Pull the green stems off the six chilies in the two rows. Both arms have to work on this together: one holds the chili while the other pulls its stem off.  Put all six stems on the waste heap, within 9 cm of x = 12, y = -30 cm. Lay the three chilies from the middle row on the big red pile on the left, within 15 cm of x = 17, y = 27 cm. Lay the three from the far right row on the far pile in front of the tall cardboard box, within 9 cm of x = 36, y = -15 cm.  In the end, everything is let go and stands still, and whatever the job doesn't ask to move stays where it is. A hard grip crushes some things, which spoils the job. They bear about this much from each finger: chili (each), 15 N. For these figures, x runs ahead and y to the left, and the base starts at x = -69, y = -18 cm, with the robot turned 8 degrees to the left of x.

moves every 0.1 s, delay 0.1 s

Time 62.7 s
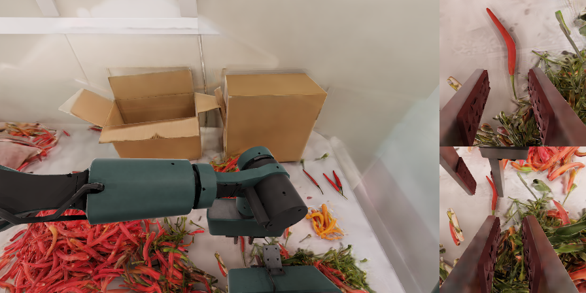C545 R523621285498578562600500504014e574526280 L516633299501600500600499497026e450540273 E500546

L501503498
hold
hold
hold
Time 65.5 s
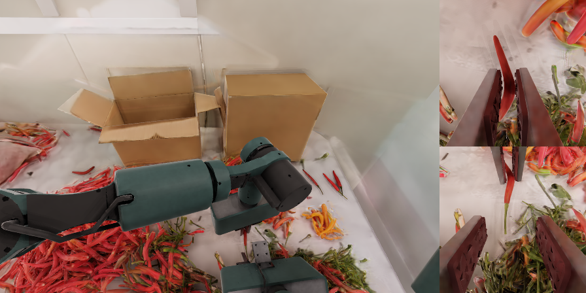C545 R519625289492578562599501513033e575529281 L517632306500600500595500532008e455545270 E500546

R498517513 L504494502
R499514511
R500507506
R500502502
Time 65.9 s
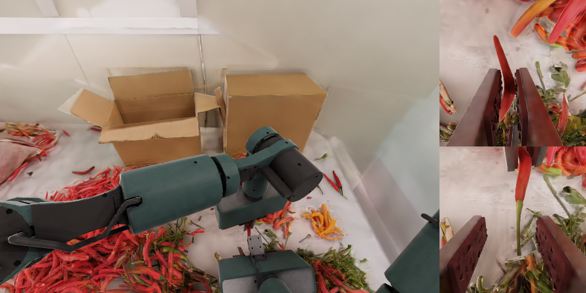C545 R518631294492578562599501513033e575533281 L518629306500600500595500532008e457546268 E500546

hold
hold
R502501498500499500468
R503501497501499500468
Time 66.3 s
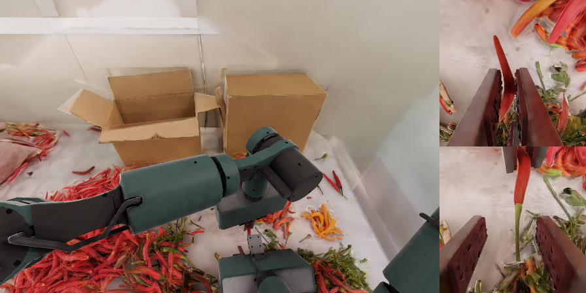C545 R518631294491578562599501513025e575533282 L518629306500600500595500532008e457546268 E500546

R502501498501499500482
hold
hold
hold
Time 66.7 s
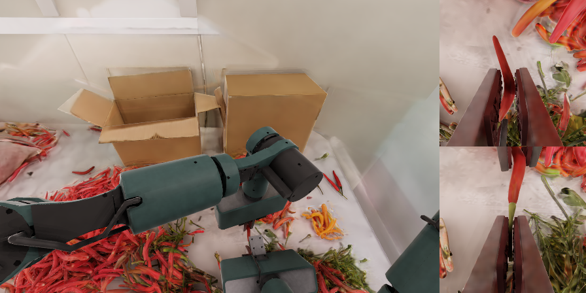C545 R519632294491577563599500514002e575533282 L518629306500600500595500532008e457546268 E500546

R501500495
R501500489
R504494486 L490497500
R506489484 L480494501
R520484481497498499499 L460490505500501500500
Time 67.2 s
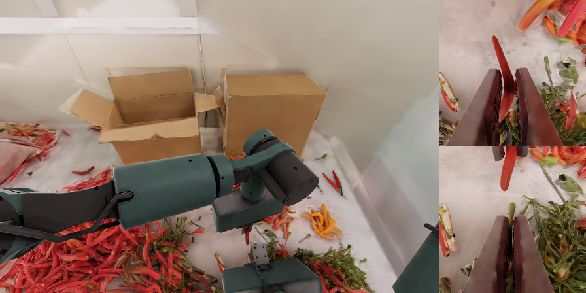C545 R520631288491578562599501514002e576533282 L516629305500600499595500531008e453542271 E500546

R534481478495496499499 L445489505501502500500
R539489484494495499499 L439493505501504500500
R540498487492494498499 L436496505500506500500
R526506491496497499499 L436497505500507499500
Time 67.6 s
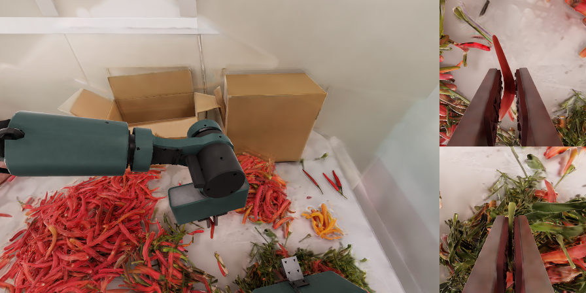C545 R533625280488583555598500521002e586527283 L493626307500600500596500527008e430530281 E500546

R515511495 L436498506500506499500e435491508
R505506497 L437498506500506500500e438496503
L437499503500506500500
L438499504500506500500
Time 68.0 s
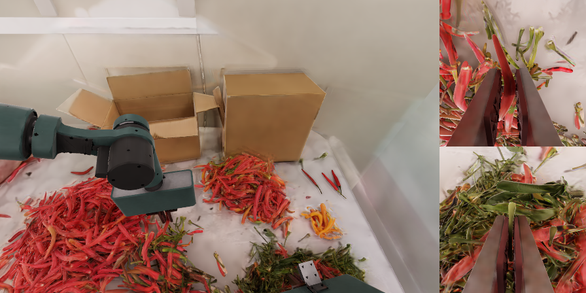C545 R539628278488584554598500522002e592528283 L466626310500600500599500516008e404525284 E500546

L436499504500506500500
L447502504500504500500
L457504503500503499500
L471510501
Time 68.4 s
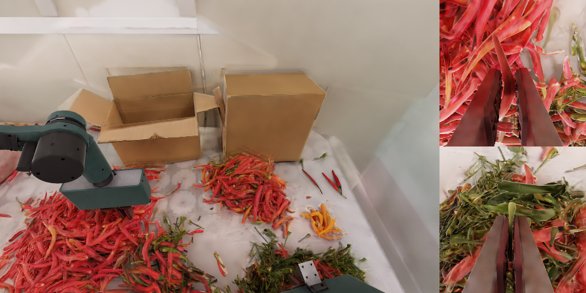C545 R539628278488584554598500522002e592528283 L442626312500600500600500508008e383525281 E500546

L482514501
L492509500
L498502500
L500500500
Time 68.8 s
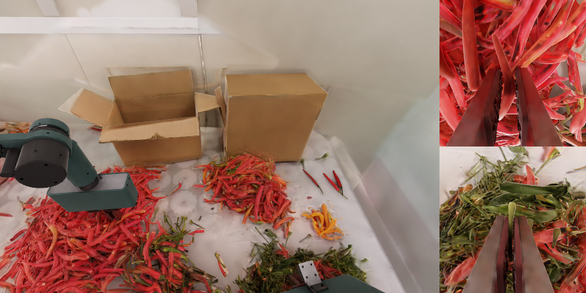C545 R539628278488584553598500522002e592528283 L435630313500600500600500507008e377527280 E500546

hold
R500500500500500500525 L500500500500500500514
R500500500500500500525 L500500500500500500514
R502492503500500500514 L502490500500500500505
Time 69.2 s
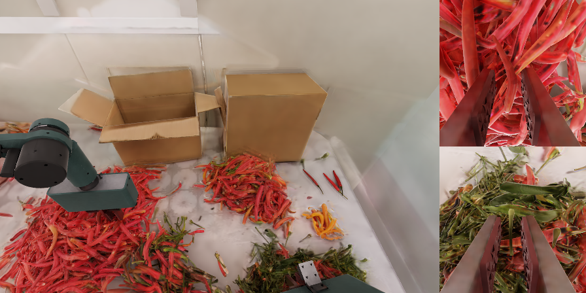C545 R539628278488584554598500522019e593527283 L435630313501600500600499507019e377527280 E500546

R504484507 L504481500
R513488526495498499500 L520473501504502500500
R522496543491497497500 L536469501507505500500
R526501550489498497500 L551481502512508499500
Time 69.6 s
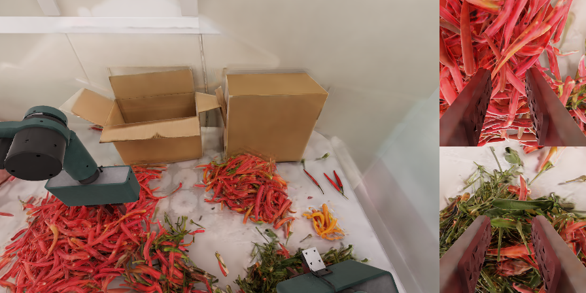C545 R543624284487587548597500526026e603521281 L441622312501600503600499505022e380522280 E500546

R528503553489498497500 L560495502515509498500
R528504552489499497500 L563499502515510498500
R527504553489499497500 L563500501515510499500
R527504551489498497500 L562500502515510499500
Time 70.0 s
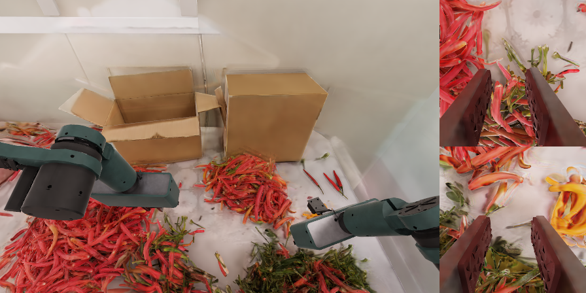C545 R555626306491594532595498531026e619514277 L466618313506597524600496493022e397517281 E500546

R526504552489498497500 L564500502516511499500
R525505551488499497500 L564500501516511499500
R527506551488499497500 L563499501515510498500
R527509550490498497500 L561500500514509498500
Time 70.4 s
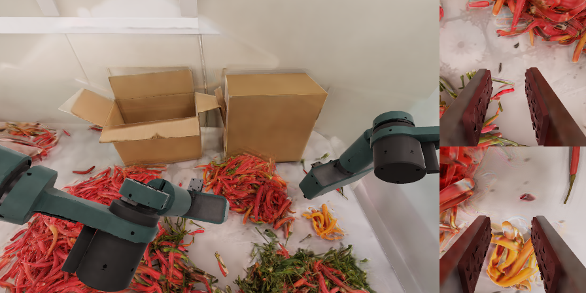C545 R567627330495599516593499537026e620521279 L493618313513589544597497477022e420517280 E500546

R524514545489499497500 L561500500515510499500
R515515530494500499500 L545501499511508500500e534516493
R505519512e484513505 L529501499507505500500e520513496
R502511505e490502502 L513501499503502499500
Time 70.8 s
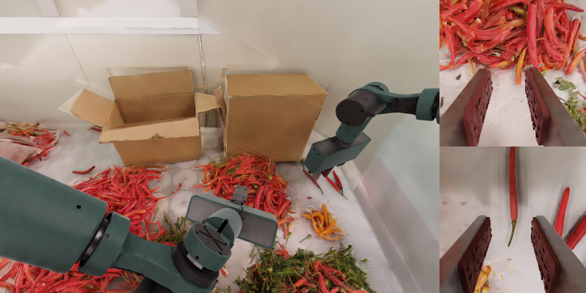C545 R576633345498600504593501538026e614534284 L515618313521579558594500466022e437522276 E500546

R499501501 L503501499
hold
hold
hold
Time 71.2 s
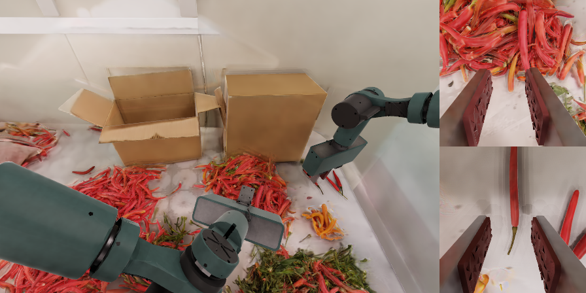C545 R576635346497600504592501538026e612536285 L517617313523577559593500464022e439523276 E500546

R498504505501497500500 L501499500500500500510
R497508510501495500500 L501499500500500500510
R498511507500496500500
R499513503
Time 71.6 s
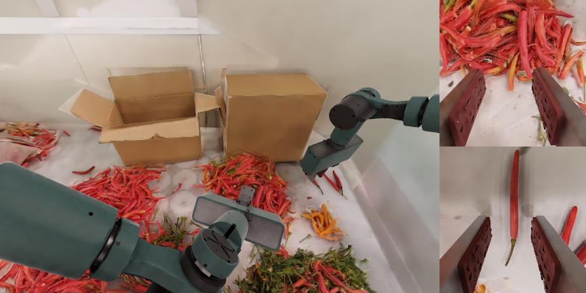C545 R575637348498600506591500542026e613541285 L517617313523577559593500464031e439523276 E500546

R500512502
R500511501
R500506501
hold
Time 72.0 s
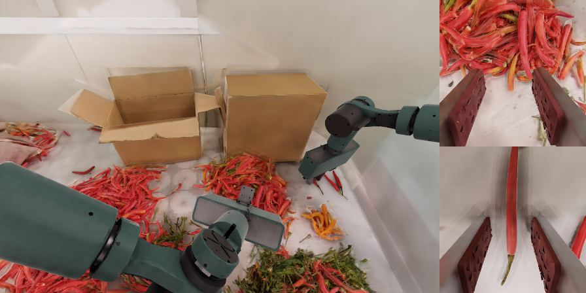C545 R575641348498600506591499542026e613545285 L517617313523577559593500464031e439523276 E500546

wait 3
R500501500500500500500
R500503500
hold
hold
